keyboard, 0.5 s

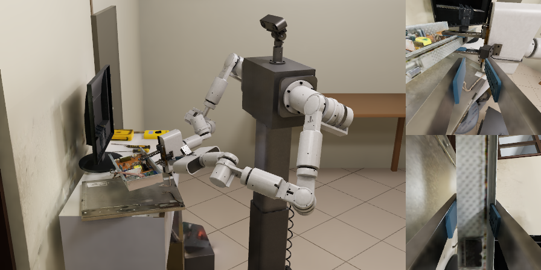R -229 742 1710, -75 10 -65, -13 -99 -1, 30. L -107 715 1669, -62 32 71, 70 -17 69, 25. Base. Camera 849, 0 34 94, 100 0 0

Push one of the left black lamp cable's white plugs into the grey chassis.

R> a13 r63 s11 k17 q1 l17 x30 L> a8 f41 s1 i11 q25 j16 B 0 0 0.1
